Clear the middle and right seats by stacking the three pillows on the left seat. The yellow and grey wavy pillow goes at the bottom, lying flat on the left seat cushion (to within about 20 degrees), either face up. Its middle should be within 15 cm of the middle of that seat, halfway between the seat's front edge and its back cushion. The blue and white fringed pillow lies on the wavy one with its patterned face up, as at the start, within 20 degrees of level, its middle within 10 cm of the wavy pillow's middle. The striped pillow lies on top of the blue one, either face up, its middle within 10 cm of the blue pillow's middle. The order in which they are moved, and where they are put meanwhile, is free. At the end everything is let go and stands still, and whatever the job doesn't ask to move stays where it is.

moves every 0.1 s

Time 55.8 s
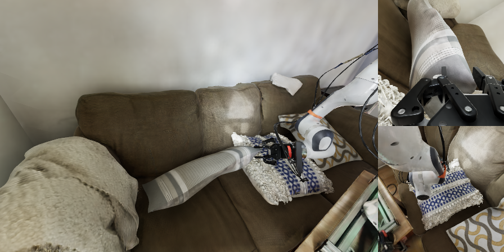C535 R589640394402518507489416554048e684514379

R488475463516499497490
R490474462517499496490
R494474461517499495490
R497473459518499495490
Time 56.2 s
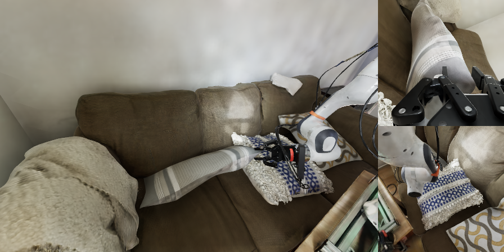C535 R585635386402518509488410541045e684509378

R498470458519498495490
R500466458521498494460
R501461460522498494460
R504450464522498495460
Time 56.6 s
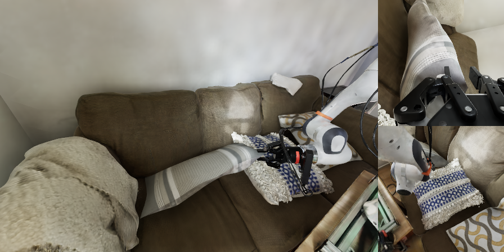C535 R583627379402518513486404523034e684502374

R507444466521497495462
R510439475516496497472
R512438485512496499482
R500500500500500500491
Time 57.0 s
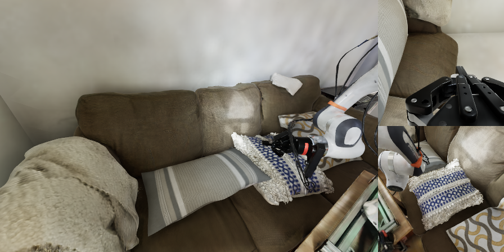C535 R583608380402510517491401506000e684489366

R500500500500500500500
R497512494
R496513488497499499500
R498514485497498498500
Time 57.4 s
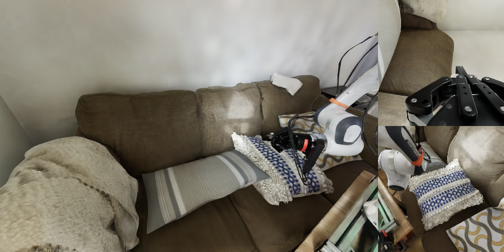C535 R583606383402507518494400505000e684487365

R499514484498498497500
R499514484498498496500
R500514484498498496500
R500513484498498496500
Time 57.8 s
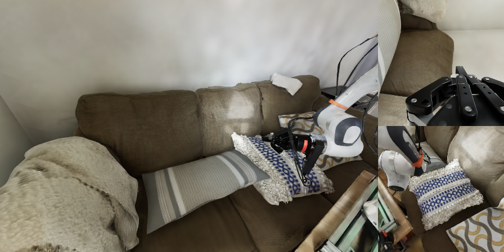C535 R583607382402507519494400506000e684489365

R500511486499498496500
R500508490500498497500
R500504495
hold
